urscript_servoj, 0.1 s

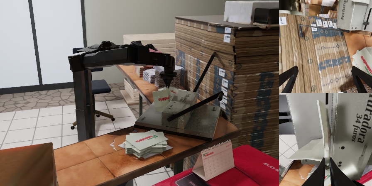R joints -102 8 114 -54 -101 47 75, 546 -26 242, 1 1 -100, 100 -1 1, 8. L joints 69 -66 -48 142 34 -24 -81, 367 234 372, 94 -4 -34, -34 -1 -94, 99. Camera 942 -1669 807, -32 88 -34, 94 34 0
servoj([-1.7846, 0.1409, 1.9815, -0.9357, -1.7713, 0.8281, 1.3011]) # right
rq_move(234) # right
servoj([1.2049, -1.1599, -0.8443, 2.4756, 0.5923, -0.4105, -1.4052]) # left
rq_move(2) # left

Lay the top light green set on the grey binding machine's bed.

servoj([-1.7594, 0.0749, 1.9961, -0.8319, -1.8125, 0.8425, 1.3147]) # right
rq_move(247) # right
